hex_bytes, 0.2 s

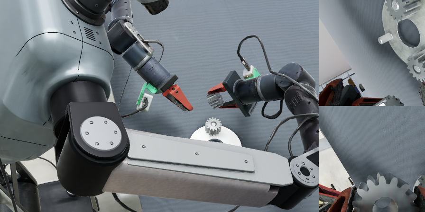R 145 942 702, -64 71 31, 58 70 -40, 42. L 67 931 675, 69 51 -52, -19 81 55, 57. Camera 1049, 0 81 59, 100 0 0

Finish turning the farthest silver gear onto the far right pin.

7DA8187D08B27CD8CAFFF7BF7E78128368008845E6
